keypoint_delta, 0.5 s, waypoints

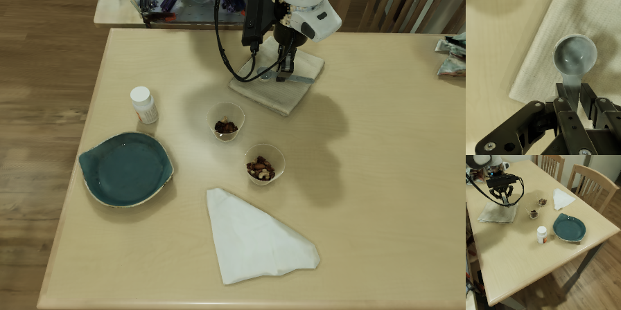R 130 564 508, 0 100 0, 8 0 100, 22. Camera 641, 2 89 45, 100 -2 0

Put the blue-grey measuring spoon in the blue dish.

R342458395505500521499500479
